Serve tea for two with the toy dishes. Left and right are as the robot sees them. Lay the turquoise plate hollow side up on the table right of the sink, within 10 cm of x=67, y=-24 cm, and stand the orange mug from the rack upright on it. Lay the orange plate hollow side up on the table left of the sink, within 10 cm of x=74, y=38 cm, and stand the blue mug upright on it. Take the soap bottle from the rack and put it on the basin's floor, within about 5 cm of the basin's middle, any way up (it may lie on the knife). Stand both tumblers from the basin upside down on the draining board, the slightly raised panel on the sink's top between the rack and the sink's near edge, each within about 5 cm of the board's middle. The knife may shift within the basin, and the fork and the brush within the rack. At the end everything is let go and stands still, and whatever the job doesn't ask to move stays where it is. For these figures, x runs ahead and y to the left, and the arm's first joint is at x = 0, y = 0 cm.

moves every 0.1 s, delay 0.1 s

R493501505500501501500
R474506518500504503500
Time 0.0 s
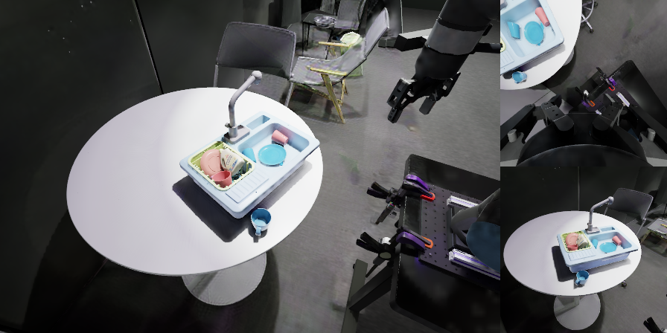C548 R595591368501600500594499533085

R445515537500508506500
R413528555500513510500
R384544569499517513500
R402539556499514511500
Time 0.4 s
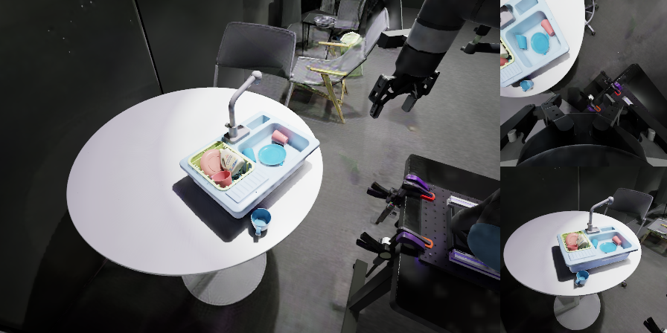C548 R584594376497600501596503528085

R389553557498516513500
R384565553497516513500
R408555540497513511500
R406563537497513511500
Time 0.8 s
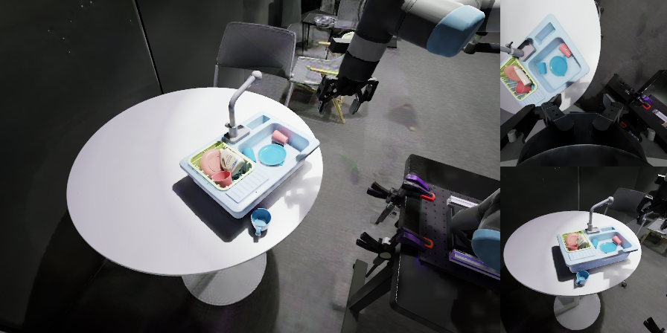C548 R558605391486599501598513515085

R416562529496512510500
R430555522497510508500
R450541514497507506500
R470527508498504503500
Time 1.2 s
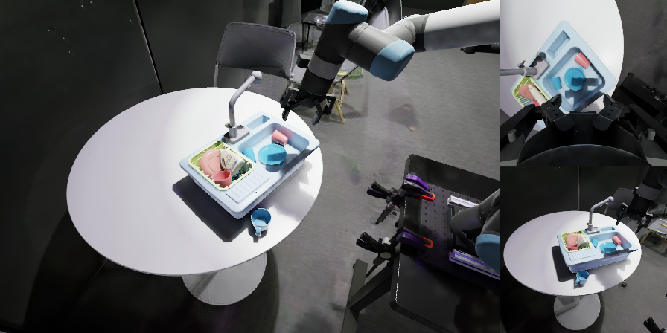C548 R537619398478598500597522505085

R484515503
R492508501
R496505500
R498503499
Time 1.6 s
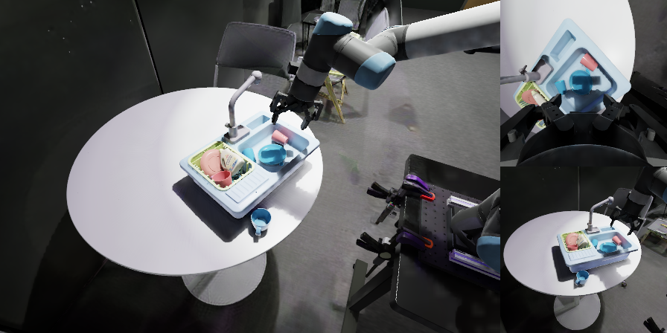C548 R532623400476597500597524502085

R499502499
hold
hold
hold
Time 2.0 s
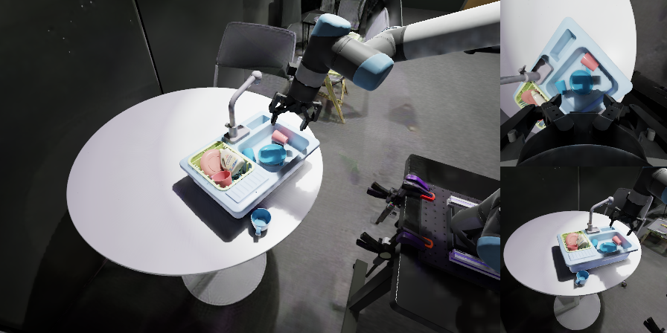C548 R531624400476597500597524502085

hold
R502506500500500500460
R502512501500500500460
R503517501500500500460
R504522501
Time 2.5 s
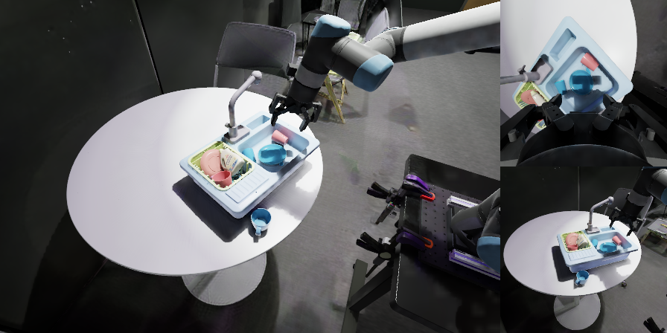C548 R531625400476597500597524502076

R504524502500500500460
R505525502500500500467
R505526502500500500475
R504523502500500500475
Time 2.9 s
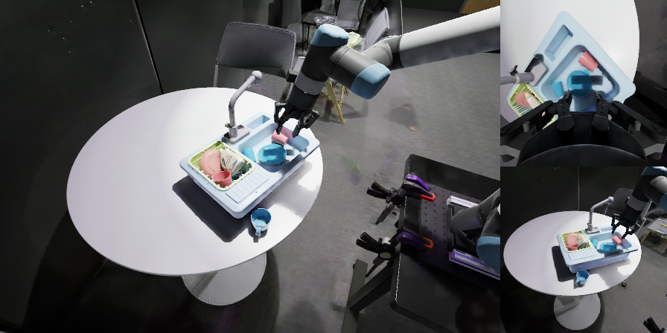C548 R532629400476597500597524502044

R504523501500500500490
R504523501
R505524501
R505525502
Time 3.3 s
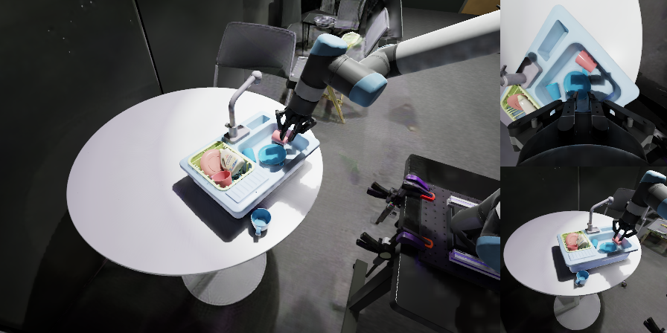C548 R532635400476597500597524502020

R505526502
R505526502
R505527502
R505523502
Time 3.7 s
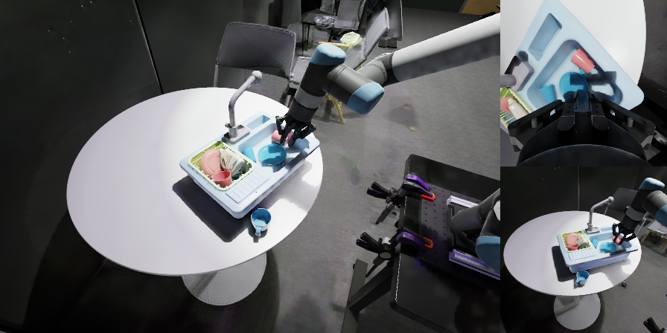C548 R533641401476597500597524502020

R502523501
R500523501
R498524500
R498522500
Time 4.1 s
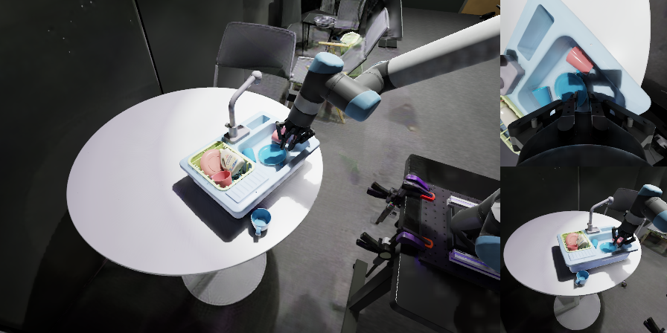C548 R533646401476597500597524502020

R498519500
R499515499
R500511499
R500507499
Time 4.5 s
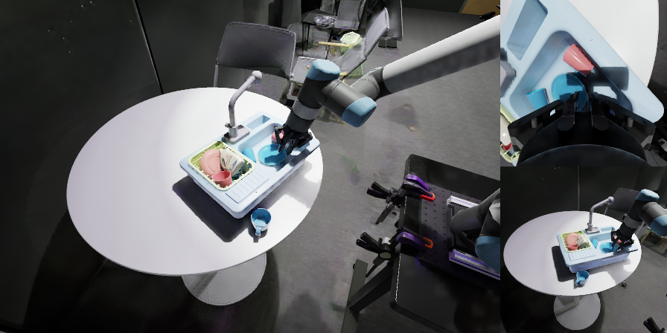C548 R533651401475597500597525502020

R501505499
R501503499
R501502499500500500480
R501502499500500500480
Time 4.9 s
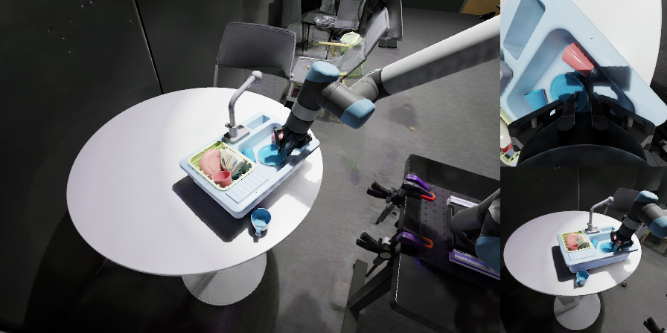C548 R532652401475597500597525502020

R501502499500500500480
hold
R501501500500500499491
R501501500500500499491
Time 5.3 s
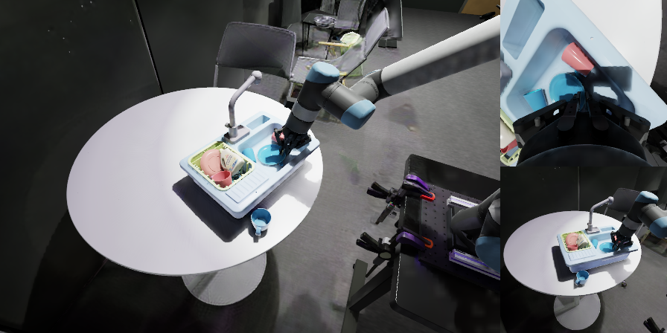C548 R532652401475597500597525502009

R501501500499500499491
hold
hold
hold
hold
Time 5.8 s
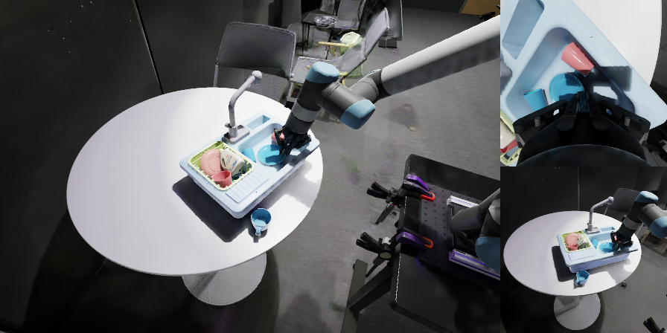C548 R533652401476597500597524502009

R500495500
R499489500
R498483500
R496478501
R495474501
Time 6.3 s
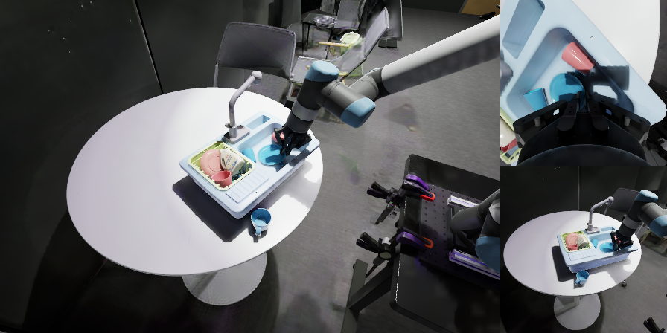C548 R533651401476597499597524502009

R496477501
R495476501
R494476502
R493474502
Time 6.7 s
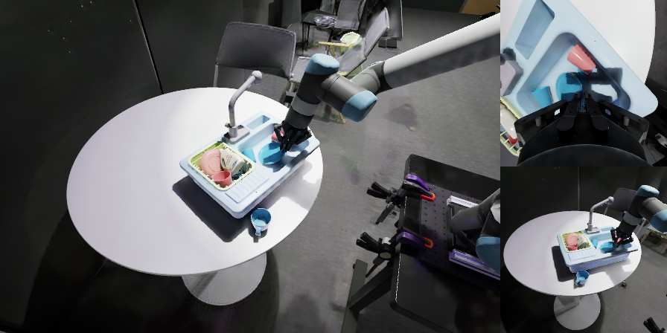C548 R532647400477597499597523502006

R492472502
R493472502
R493472502
R493471502
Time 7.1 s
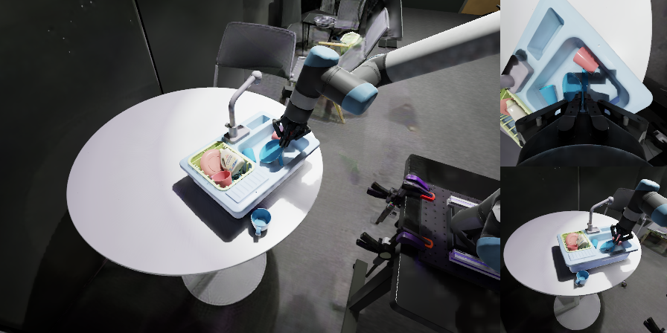C548 R531642400477597498597523502004

R492471502
R492470502
R492471501
R493471501500500507498
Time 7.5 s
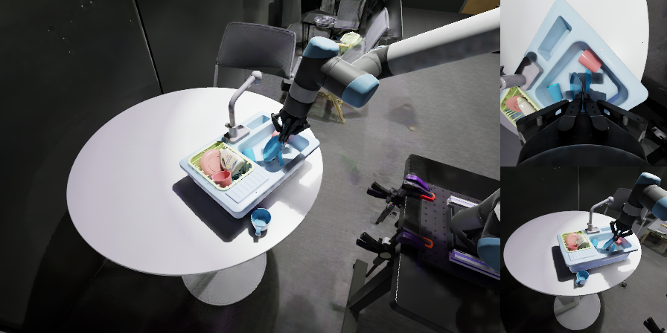C548 R529636401477597498597523502002

R494472501498499514498
R495472501496499520498
R496472501495499524498
R497472502494499526498
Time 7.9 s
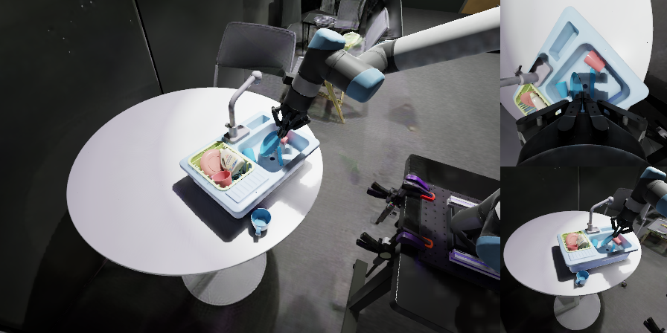C548 R528632400471596497596529501002

R498472502494498526498
R498472502494498527498
R498472501494498527498
R499477501496499521498
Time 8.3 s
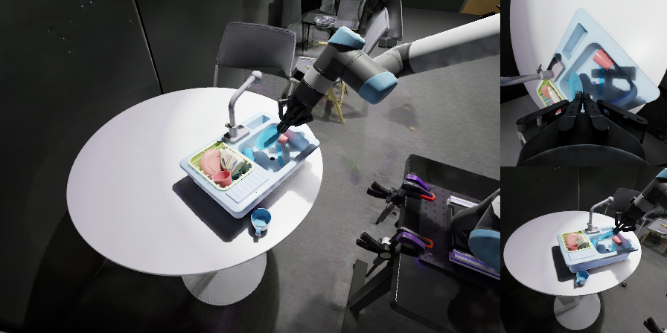C548 R527626400449586491586551500002

R500482501498499514498
R500487502499500508498
R500491502500500505498
R500493502
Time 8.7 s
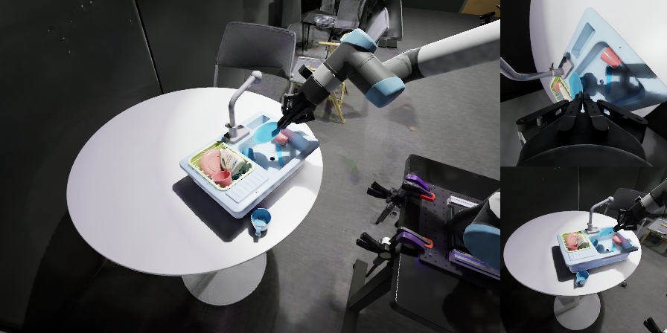C548 R527622400439578487579562499002

R500494502
R500495502
R500497501
hold
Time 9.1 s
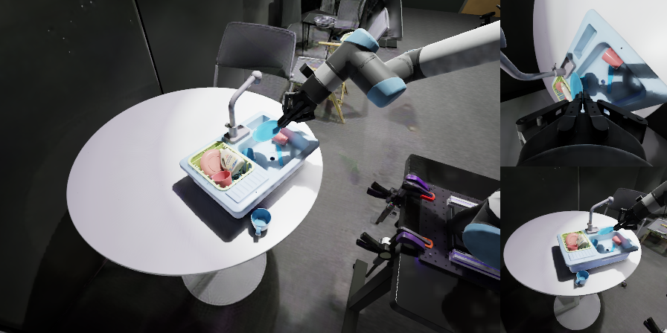C548 R527621400437576488577564499002

hold
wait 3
R503504513
R511512547500499504498
R527523594500500510498
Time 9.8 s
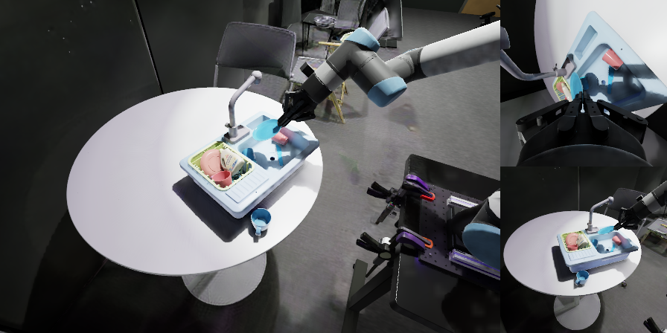C548 R527621401436576488577564499002

R549534639501501517498
R545530621501501516498
R537523591501501512498
R550525600503502515498
